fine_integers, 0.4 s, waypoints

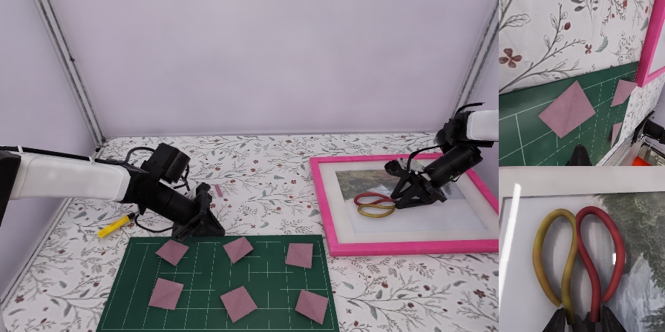R 407 -356 32, 1 64 -76, 100 -2 -1, 28. L 305 77 65, 1 -70 -71, 4 -71 70, 0. Camera -161 -6 635, 77 2 -64, -2 -100 -5
40711,-35559,3168,-18393,-17893,-6599,2774,30536,7659,6550,23643,522,-43,0

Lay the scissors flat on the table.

42334,-34397,7002,-18749,-18630,-7426,2223,30529,7652,6500,23716,496,-24,0
